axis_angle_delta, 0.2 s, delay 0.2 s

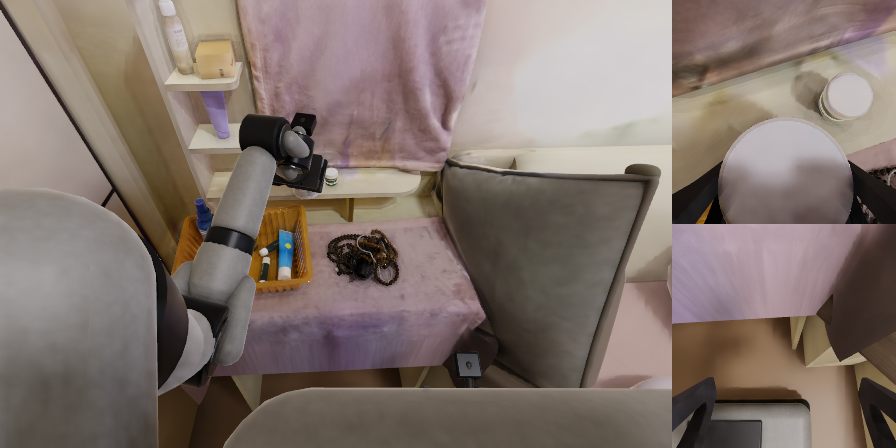R 283 -163 -112, 67 -1 -74, -1 -100 0, 89. L 634 127 138, 59 -16 -79, -25 -97 0, 62. Base. Camera 65 62 589, 70 0 -72, 0 -100 0

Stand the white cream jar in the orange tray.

right position: 0.0 0.0 0.0; gripper: 8.9
left position: -1.0 -0.1 2.2; rotation: 0.02 -0.99 -0.11 0.8; gripper: 2.1
base: 0.0 0.0 0.0
